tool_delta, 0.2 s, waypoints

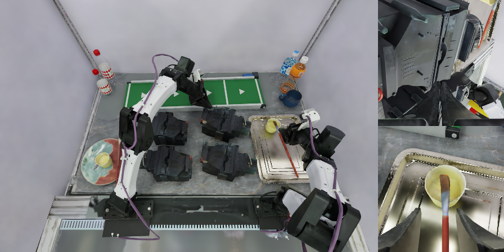R 391 732 404, -25 33 91, 96 1 27, 35. L 69 696 508, 73 68 4, 69 -73 -1, 0. Camera 853, -3 87 50, 100 3 0

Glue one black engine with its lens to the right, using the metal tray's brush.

R486505506498502498499
